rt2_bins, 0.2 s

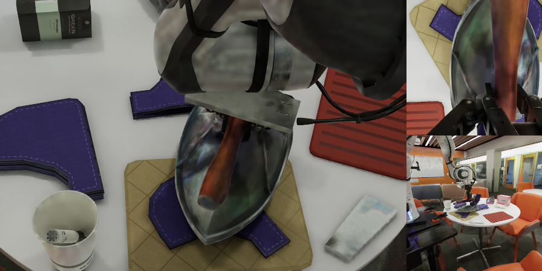R 558 56 141, 3 0 -100, 35 94 1, 31. Camera -14 191 871, 60 -9 -79, -5 -100 8

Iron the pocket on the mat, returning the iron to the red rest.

0 140 109 129 128 128 128 255
